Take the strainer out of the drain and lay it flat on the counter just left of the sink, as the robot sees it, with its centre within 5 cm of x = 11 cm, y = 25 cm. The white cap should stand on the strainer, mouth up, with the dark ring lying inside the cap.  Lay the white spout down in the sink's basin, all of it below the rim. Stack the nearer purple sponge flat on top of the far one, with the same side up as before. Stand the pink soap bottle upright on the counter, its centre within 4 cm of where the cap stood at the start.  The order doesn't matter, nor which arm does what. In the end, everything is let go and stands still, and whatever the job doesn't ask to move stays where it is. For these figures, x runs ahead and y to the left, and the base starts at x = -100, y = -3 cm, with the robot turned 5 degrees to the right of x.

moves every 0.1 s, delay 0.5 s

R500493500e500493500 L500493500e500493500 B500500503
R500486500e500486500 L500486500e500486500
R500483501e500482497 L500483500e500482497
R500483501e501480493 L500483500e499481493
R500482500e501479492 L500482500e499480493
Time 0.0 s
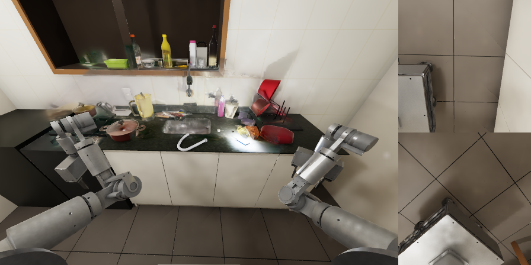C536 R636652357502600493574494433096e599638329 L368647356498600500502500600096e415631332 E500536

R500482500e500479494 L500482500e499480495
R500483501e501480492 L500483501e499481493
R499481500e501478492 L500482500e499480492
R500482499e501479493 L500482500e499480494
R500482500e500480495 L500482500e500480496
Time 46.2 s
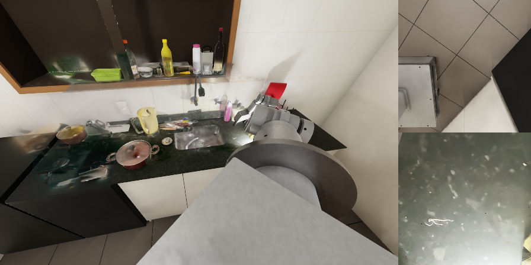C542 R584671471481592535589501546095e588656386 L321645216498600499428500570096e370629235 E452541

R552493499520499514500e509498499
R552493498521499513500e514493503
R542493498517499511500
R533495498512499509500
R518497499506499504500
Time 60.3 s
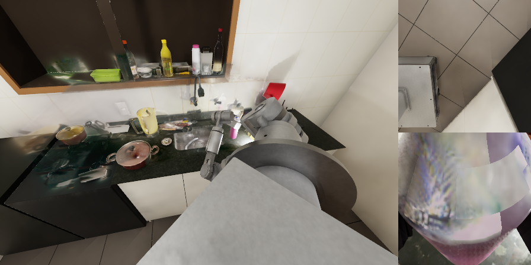C542 R571660457562557554566500425052e513655346 L321645215498600498428500570096e370630234 E452541

hold
hold
R500500500501500500533
R500500500501500500533
R500500500500500500513
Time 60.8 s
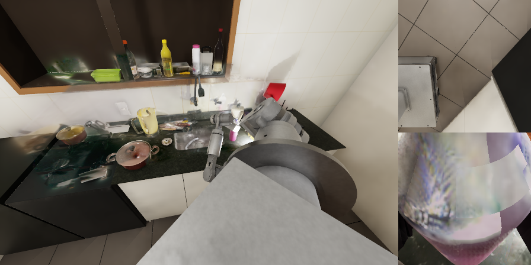C542 R571664455562558553565500424052e516657344 L321645216498600498428500570096e370630234 E452541

hold
hold
hold
R492496493
R484493487
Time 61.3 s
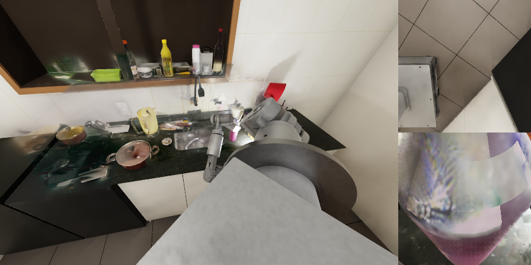C542 R571664455562557554565500424084e516657343 L321646216498600498428500570096e370630234 E452541

R478492482
R475491479e496497483
R477492481e500500486
R481492485
R489496492
R497499498
hold
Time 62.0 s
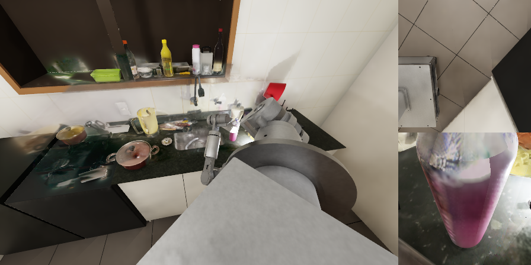C542 R564661449562557553565500424084e513655338 L321646216498600498428500570096e370630234 E452541

hold
hold
hold
hold
hold
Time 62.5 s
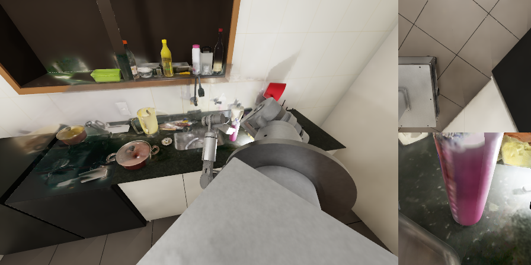C542 R558659444562557554565500424084e512654333 L321646216498600498428500570096e370630234 E452541

hold
hold
hold
hold
hold
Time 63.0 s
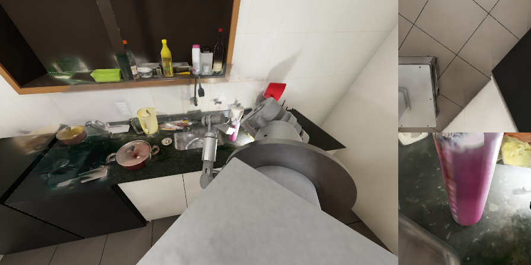C542 R558659444562557554565500424084e512654333 L321646216498600498428500570096e370630234 E452541

hold
hold
hold
hold
hold
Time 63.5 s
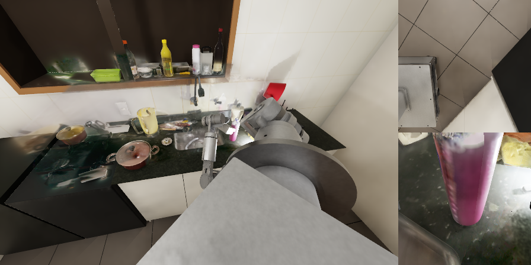C542 R558659444562557554565500424084e512654333 L321646216498600498428500570096e370630234 E452541

done
